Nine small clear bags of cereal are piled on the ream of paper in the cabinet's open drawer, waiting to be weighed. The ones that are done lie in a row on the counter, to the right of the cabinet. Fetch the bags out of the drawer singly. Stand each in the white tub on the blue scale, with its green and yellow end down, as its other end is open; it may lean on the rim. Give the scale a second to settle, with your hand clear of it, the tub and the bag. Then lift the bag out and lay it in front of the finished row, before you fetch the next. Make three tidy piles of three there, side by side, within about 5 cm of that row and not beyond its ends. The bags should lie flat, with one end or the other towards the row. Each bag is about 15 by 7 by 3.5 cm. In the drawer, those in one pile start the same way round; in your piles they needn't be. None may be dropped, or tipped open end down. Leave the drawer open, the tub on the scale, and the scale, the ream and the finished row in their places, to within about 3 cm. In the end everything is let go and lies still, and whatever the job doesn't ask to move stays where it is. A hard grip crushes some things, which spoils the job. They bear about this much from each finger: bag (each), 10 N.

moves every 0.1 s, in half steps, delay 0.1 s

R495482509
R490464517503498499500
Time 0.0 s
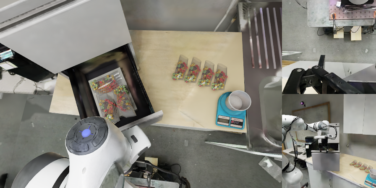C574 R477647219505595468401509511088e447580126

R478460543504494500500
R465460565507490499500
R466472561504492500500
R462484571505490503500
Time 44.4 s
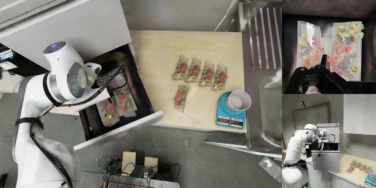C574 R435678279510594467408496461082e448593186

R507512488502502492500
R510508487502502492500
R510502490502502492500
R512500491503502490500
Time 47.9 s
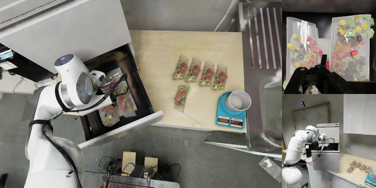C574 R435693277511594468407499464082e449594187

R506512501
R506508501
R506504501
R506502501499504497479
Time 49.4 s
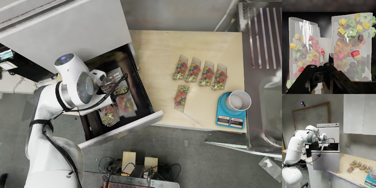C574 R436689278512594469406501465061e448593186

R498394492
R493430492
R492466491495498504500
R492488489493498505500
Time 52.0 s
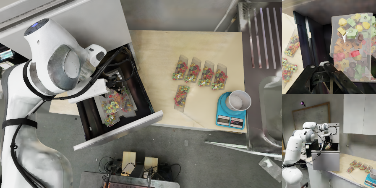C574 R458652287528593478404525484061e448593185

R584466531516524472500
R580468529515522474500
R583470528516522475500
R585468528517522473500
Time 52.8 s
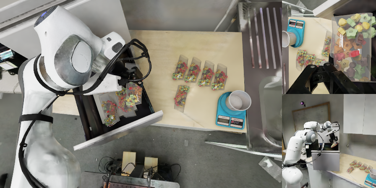C574 R483642292543588482411545508061e450594187

R591482535523520476500
R595484535525520475500
R591486533524518477500
R593488530524518477500
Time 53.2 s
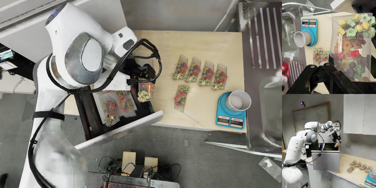C574 R495639295551585486418553521061e452595187

R597490527524518477500
R593492527523518479500
R596498522523518479500
R598502521526518478500
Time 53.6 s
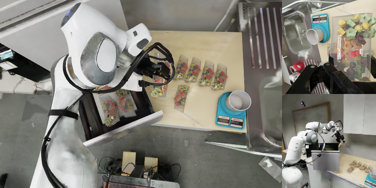C574 R509638297557582489425557534061e454595188

R593504518525516480500
R596508513525516480500
R596512508527516481500
R591512505525514480500
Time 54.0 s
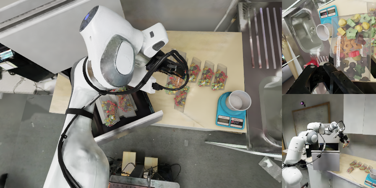C574 R523638299562578492434558547061e457596188

R591516501527514481500
R592518499527514481500
R584518497526512482500
R586522494526512482500
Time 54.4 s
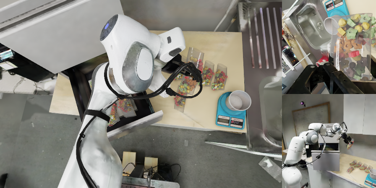C574 R537640299568573495443557559061e460596187

R587524492528512483500
R581524491527510485500
R582526489527510485500
R582528489528510486500
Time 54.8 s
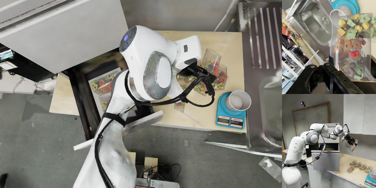C574 R550642298573569498451553570061e462596186

R577528490527508488500
R579532490527508488500
R581534491527508488500
R575536494526508490500
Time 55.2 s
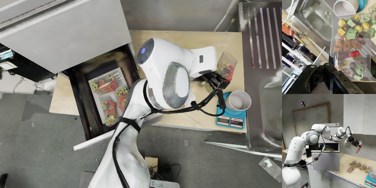C574 R563645296576565502459546579061e465596186

R578540496528506491500
R580542497529506489500
R575540497528506491500
R575544497528506491500
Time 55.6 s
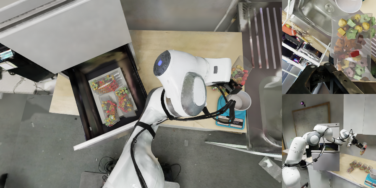C574 R576650295579560506466537587061e469598186

R577548498529506493500
R572546499527504492500
R573550500528504495500
R577550502529504493500
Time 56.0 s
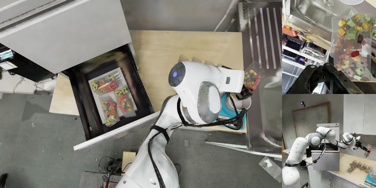C574 R588655293582557509471526592061e473601188

R571548504528502495500
R575550506528502495500
R577554507530502496500
R573554509528502495500
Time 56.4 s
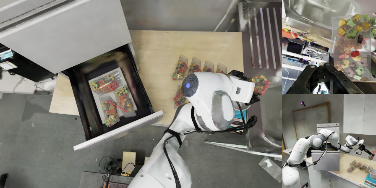C574 R599662291583554513475514596061e478605190

R570562510525502496500
R567572512525500496500
R559570513524500498500
R548582513520498497500
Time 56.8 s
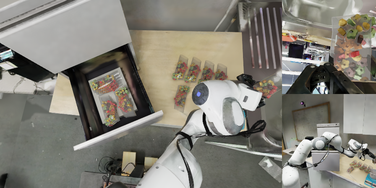C574 R609670290584551516479504598061e483611193

R539590513517498498500
R524576514512496500500
R514576515509496500500
R510574515507496499500
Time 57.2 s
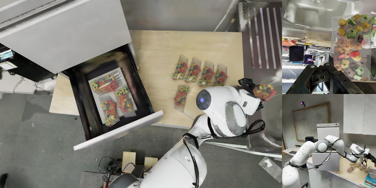C574 R614682291585550518480499598061e487618196

R507578513505496498500
R505582512505494498500
R503584511504494500500
R503584511504494500500
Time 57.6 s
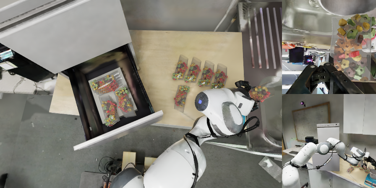C574 R614692291585550518480499598061e488624199

R502562508504496500500
R502556508
R501552510504496500500
R501548507504494500500
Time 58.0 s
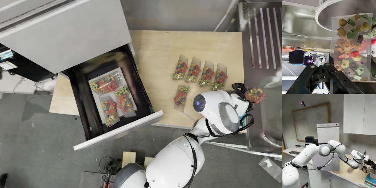C574 R615700292585549518480499598061e489628201

R501548507503494502500
R500546504503494502500
R501540503
R501536503503496502500
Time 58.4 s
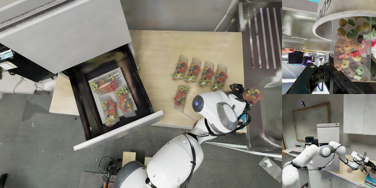C574 R615704293585549518480499598061e490631202

R504532500
R510530499
R514528496503496502500
R514526496503496502500
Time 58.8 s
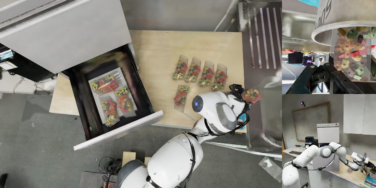C574 R616706293585549518480499598061e490633203

R509522496505496503500
R505520498505496503500
R503518499505496503500
R501518498505496503500
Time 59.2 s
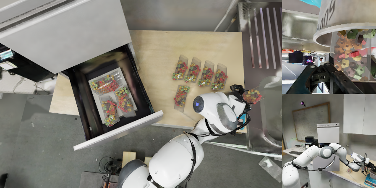C574 R617707292586548518480499598061e491635203

R501520498504496505500
R502518497503496504500
R501512498
R499506502
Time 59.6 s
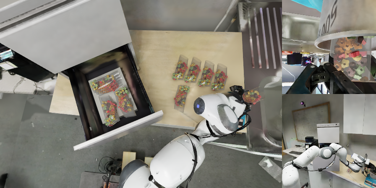C574 R617709292585549520478498598061e492635202

R496500503
R495498504
R496498503
hold
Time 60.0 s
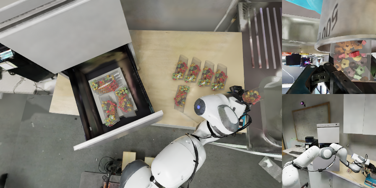C574 R617709293584549521478497597061e492635202

hold
R502498497
R500498496
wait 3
R499498497500500500527
R499498497500500500527
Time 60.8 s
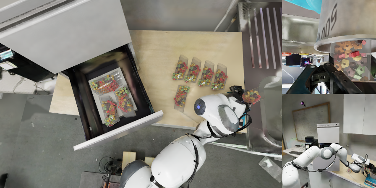C574 R617709292584550521478497597063e492635202

R499498497500500500525
R499498497500500500515
R498498499500500500506
R497500496
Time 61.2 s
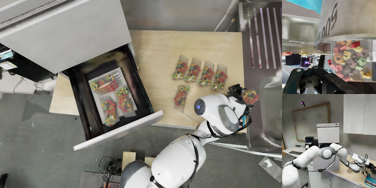C574 R617709292584549521478497597088e492635202

R491496495
R485492494
R473486491
R465480489
